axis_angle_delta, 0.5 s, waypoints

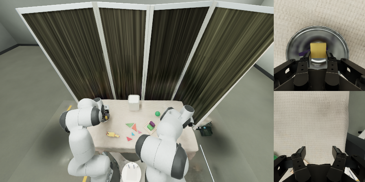R 325 -423 193, 0 1 -100, -100 3 0, 61. L 509 346 48, 0 0 -100, -96 -27 0, 32. Camera -110 -56 1147, 69 2 -72, 2 -100 0

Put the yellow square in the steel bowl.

right position: -0.1 0.0 0.0
left position: -0.1 -0.1 -0.3; rotation: -0.24 0.08 -0.97 0.2; gripper: 4.7
